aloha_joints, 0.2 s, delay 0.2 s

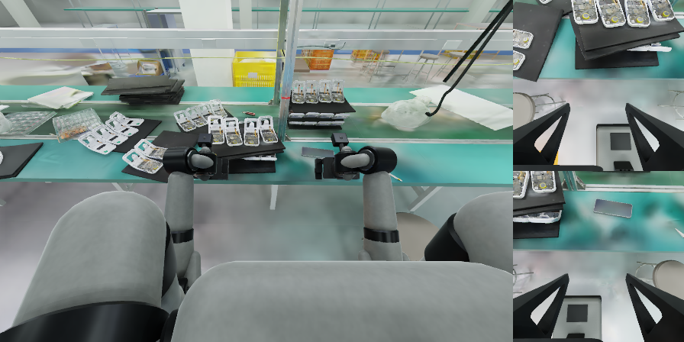R joints 9 8 4 -138 26 89 19, 513 -202 174, 62 0 -78, 0 -100 0, 89. L joints 9 10 6 -138 25 89 15, 513 214 171, 62 0 -78, 0 -100 0, 89. Torso joints 632. Base. Camera 65 57 634, 70 0 -72, 0 -100 0
[0.156, 0.173, 0.101, -2.415, 0.434, 1.547, 0.262, 0.99, 0.156, 0.136, 0.065, -2.416, 0.447, 1.556, 0.333, 0.99, 0.632, 0.000, 0.000, 0.000]

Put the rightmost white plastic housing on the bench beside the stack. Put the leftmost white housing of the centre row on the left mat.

[0.156, 0.173, 0.101, -2.415, 0.435, 1.547, 0.263, 0.99, 0.156, 0.136, 0.065, -2.416, 0.447, 1.556, 0.333, 0.99, 0.632, 0.020, 0.000, 0.000]
